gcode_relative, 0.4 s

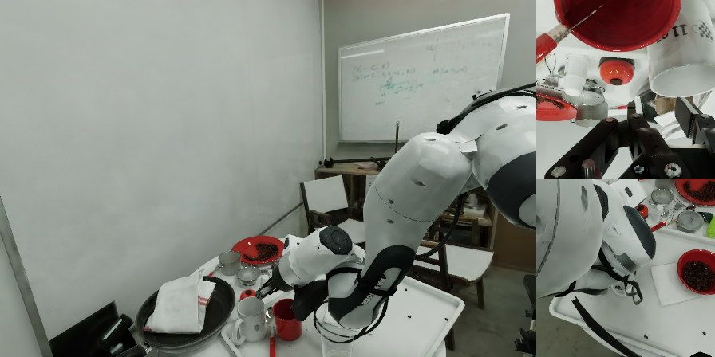R 799 39 141, 70 -12 -71, 17 99 0, 33. Camera 396 561 647, 55 -80 -24, -83 -55 -6

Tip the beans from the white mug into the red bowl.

G91 G1 X9.6 Y-1.6 Z-20.1 A0.1 B-0.1 C0.3 S28.3
